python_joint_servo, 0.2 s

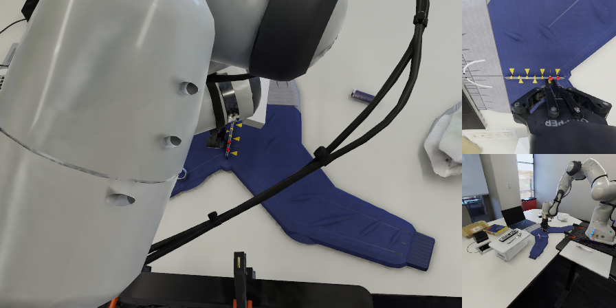R joints -29 54 18 -117 -44 164 -63, 528 -23 33, 0 7 -100, -100 5 0, 12. Camera 4 -199 850, 51 16 -85, 9 -99 -13
arm.servo_j([-0.505, 0.939, 0.322, -2.045, -0.760, 2.862, -1.100])
arm.gripper.move(0.012)

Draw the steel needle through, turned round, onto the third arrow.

arm.servo_j([-0.503, 0.901, 0.332, -2.067, -0.757, 2.842, -1.088])
